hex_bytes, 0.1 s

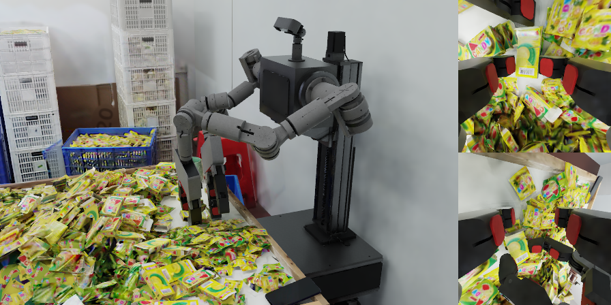R -36 829 1599, 14 81 -57, 24 -59 -77, 106. L -143 854 1591, 2 96 29, 31 27 -91, 30. Camera 883, 0 34 94, 100 0 0

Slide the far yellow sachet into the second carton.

7E680380380080080000C800800800800800800D0B
